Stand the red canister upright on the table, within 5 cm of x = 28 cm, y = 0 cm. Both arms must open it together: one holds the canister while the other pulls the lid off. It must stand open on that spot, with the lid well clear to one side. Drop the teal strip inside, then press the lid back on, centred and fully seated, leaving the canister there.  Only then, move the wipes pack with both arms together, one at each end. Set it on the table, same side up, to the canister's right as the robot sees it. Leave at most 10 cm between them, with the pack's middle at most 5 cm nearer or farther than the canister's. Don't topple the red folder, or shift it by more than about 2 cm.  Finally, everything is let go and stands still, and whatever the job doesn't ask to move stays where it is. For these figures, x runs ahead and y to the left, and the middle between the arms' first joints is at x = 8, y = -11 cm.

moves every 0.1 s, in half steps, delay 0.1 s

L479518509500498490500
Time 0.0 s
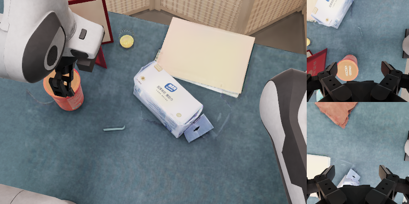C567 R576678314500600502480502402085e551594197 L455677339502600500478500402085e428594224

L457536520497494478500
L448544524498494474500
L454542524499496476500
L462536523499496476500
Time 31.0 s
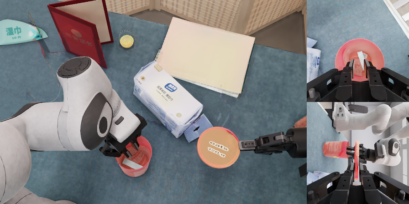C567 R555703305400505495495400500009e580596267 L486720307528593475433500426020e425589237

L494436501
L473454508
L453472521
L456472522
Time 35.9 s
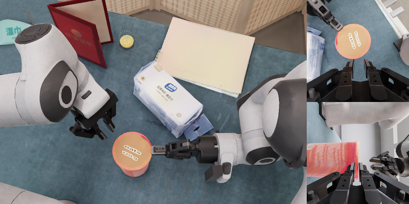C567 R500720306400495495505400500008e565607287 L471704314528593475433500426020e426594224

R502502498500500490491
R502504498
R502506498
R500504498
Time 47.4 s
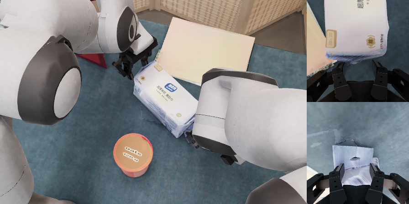C567 R531739330465587536428500431050e551590258 L488738374517597481428499431050e450599302

hold
hold
hold
hold
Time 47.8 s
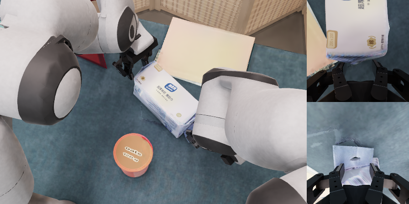C567 R531739330465587536428500431050e551590258 L488738374517597481428500431050e450599302

hold
R493498506 L507502494
R487498513 L512500487
R482500520 L516500480500498500500
R482504520 L516498478
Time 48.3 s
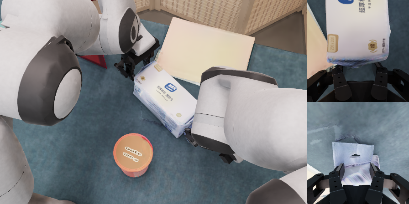C567 R529738332465586536428500431050e551590258 L490739373518597481428500431050e450599302

R488504513 L511498483
R490500510 L508498488
R493480506 L507478486
R493460506 L509458486
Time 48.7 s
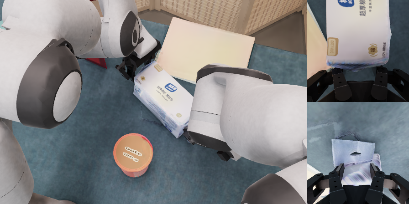C567 R529739333466587536428500431050e551590257 L490738373518597482428501430050e450597300

R505446497500494502500 L516444472498496498500
R516446488500492502500 L522450460498494500500
R536470478501486504500 L534476439498488500500
R550486475500482502500 L542490429498484500500
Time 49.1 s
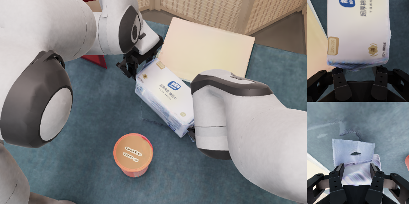C567 R533730329465587534432501427050e553587246 L494729367519597483432500427050e449594293

R541494481501484504500 L536500439498486500500
R539492481500486502500 L536498441498486500500
R541490481500484502500 L538494438498484498500
R538492479501484504500 L538496438500486498500
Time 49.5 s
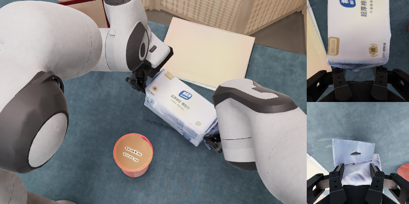C567 R544730323461587530441501419050e556586240 L500729357521597485441500419050e449591286

R538494479499484504500 L539496436500486500500
R539492481500482502500 L537496435498484500500
R535492480500484502500 L538496438500484500500
R534492478501484504500 L536496433500484498500
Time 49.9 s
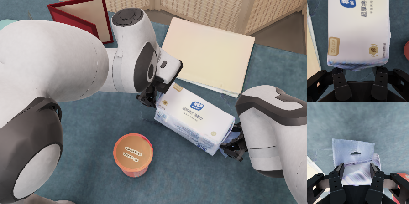C567 R554729317457587525450500413050e558585235 L507728345522597488451500413050e449589279

R532494477500480502500 L534498431500482500500
R532492479498480502500 L534498431500484500500
R529492473498484502500 L535494429500486500500
R526494468498484502500 L533496427498486498500
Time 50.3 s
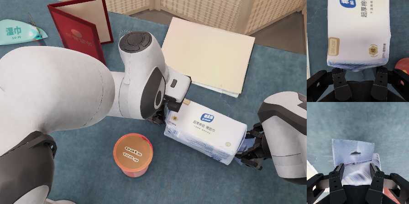C567 R562729312455587519461500408050e559585232 L512728333523597491462500407050e449587272

R518496469500488502500 L531496436500490498500
R515496468501488504500 L528496434500490498500
R511496467500486502500 L523498429500486500500
R511496465498486502500 L523498427500486500500
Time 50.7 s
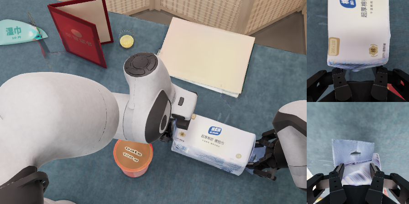C567 R568729304453587515470501405050e560585229 L515729321524597492471499404050e448587266

R511498465498484502500 L523498427502486500500
R507500468499484504500 L521500430500486498500
R506502472499484504500 L520500434500488498500
R500500482498490502500 L517498455500492498500
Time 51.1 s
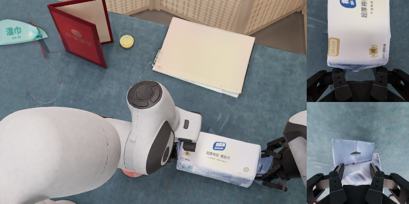C567 R571730297451587510481501402050e560586227 L517730308525597496481500402050e447586260

R495510487 L514508472
R492520490 L514518480
R493526487 L516524478
R492516493 L515512484
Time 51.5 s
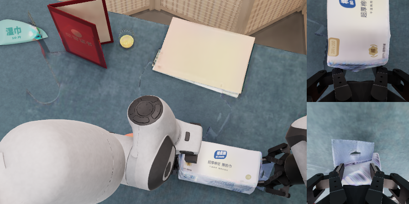C567 R572734294451587509482500402050e561586229 L518734304524597496483500401050e449586260

R492510502 L515506493
R490510502 L513506495
R490516502 L513512493
R492514502 L513510493
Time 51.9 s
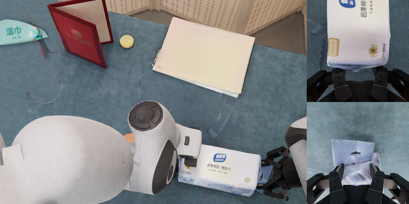C567 R572736293452587509482500402050e563586233 L518736303524597496483500401050e452587263

R493514504 L513508495
R493514504 L513510495
R493510504 L513506495
R491502504 L513502495
